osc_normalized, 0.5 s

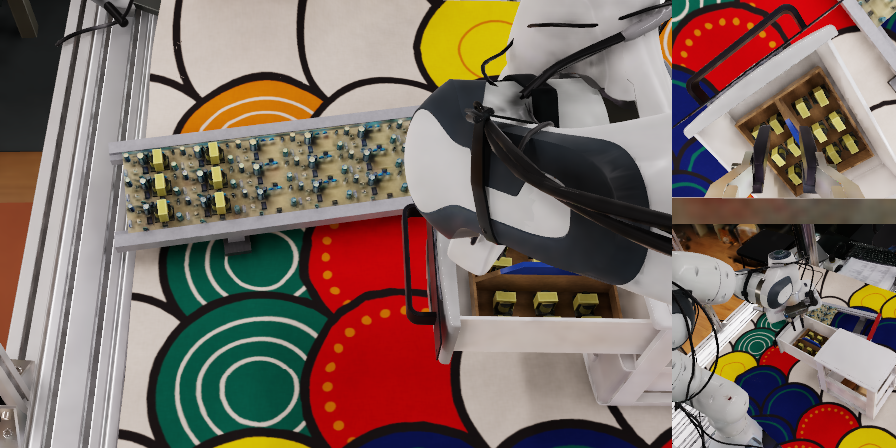R 415 22 209, 0 0 -100, 80 -60 0, 23. Camera -7 207 892, 54 -3 -84, -2 -100 2

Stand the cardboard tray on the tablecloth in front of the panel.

[-0.008, -0.204, -0.011, 0.006, 0.006, 0.546, 0.44]
